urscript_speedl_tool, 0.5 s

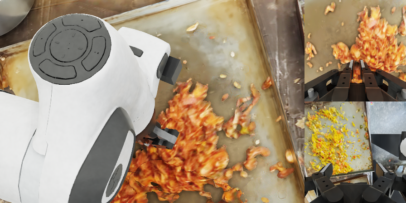R 320 430 36, 0 100 0, -7 0 -100, 85. L -126 689 145, 0 100 -2, 91 -1 -42, 12. Camera 754, -15 95 27, 99 16 0

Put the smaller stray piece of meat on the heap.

speedl(in_tool([0.000, 0.000, 0.000, 0.00, 0.00, 0.00]), a=5) # right
rq_move(0) # right
speedl(in_tool([-0.021, 0.041, 0.036, 0.00, 0.00, 0.33]), a=5) # left
rq_move(218) # left
